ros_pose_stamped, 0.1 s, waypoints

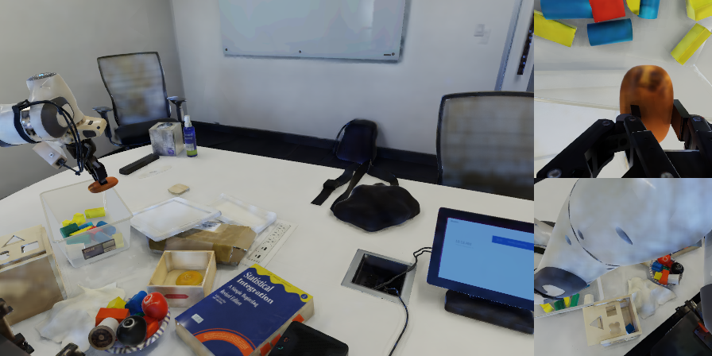R 661 379 156, 25 2 -97, 27 96 8, 34. Camera 38 -536 631, 79 43 -44, 46 -89 -3
pose: {position: {x: 0.6614, y: 0.3786, z: 0.1558}, orientation: {x: 0.139, y: 0.983, z: 0.026, w: 0.121}}
gripper: {position: 0.0335}

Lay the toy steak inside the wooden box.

pose: {position: {x: 0.5812, y: 0.2430, z: 0.1450}, orientation: {x: 0.043, y: 0.996, z: -0.005, w: 0.075}}
gripper: {position: 0.0011}
